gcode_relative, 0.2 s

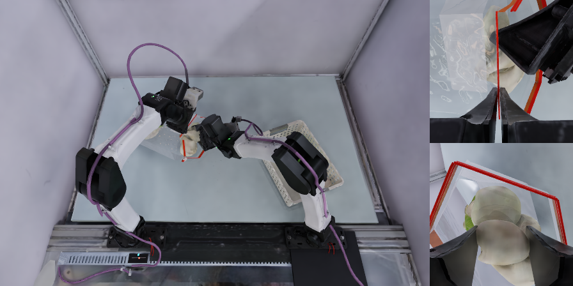R 380 103 89, 69 38 -62, -55 -29 -79, 53. L 347 142 165, 42 -24 -88, -50 -87 0, 2. Camera -171 9 958, 50 3 -86, 1 -100 -3

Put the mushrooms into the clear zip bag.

T1 G91 G1 X0.3 Y0.3 Z-0.3 A0.0 B0.0 C0.0 S37.3
T2 G91 G1 X0.0 Y0.0 Z0.0 A0.0 B0.0 C0.0 S0.0
